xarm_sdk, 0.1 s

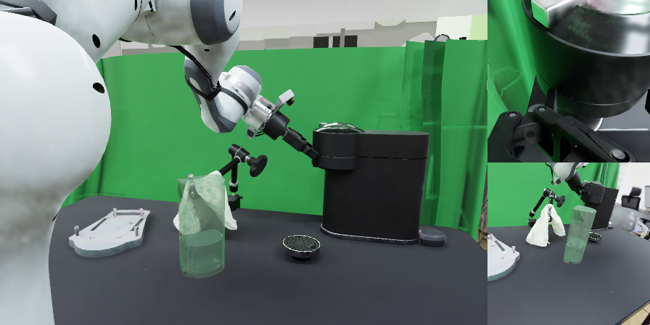R 785 -154 227, 13 -81 -57, -98 -17 2, 84. Camera -127 -261 388, 92 33 -20, 33 -94 0
arm.set_servo_cartesian([785.4, -154.4, 226.7, 178.4, -55.1, -78.8])
arm.set_gripper_position(847)

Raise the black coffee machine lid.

arm.set_servo_cartesian([779.3, -172.5, 244.6, 179.2, -55.5, -79.9])
arm.set_gripper_position(845)
